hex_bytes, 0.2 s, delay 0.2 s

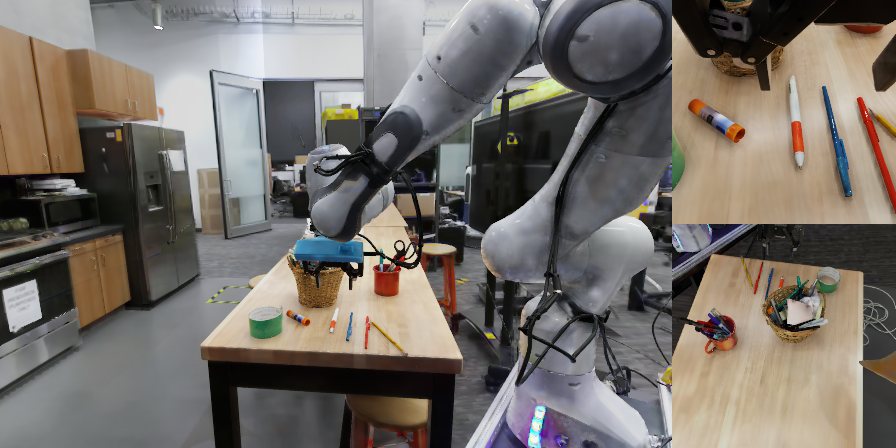R -6 297 789, 4 94 33, 99 1 -15, 76. Camera 419, 0 18 98, 100 1 0

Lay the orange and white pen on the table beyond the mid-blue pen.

8008057F87FE800807257
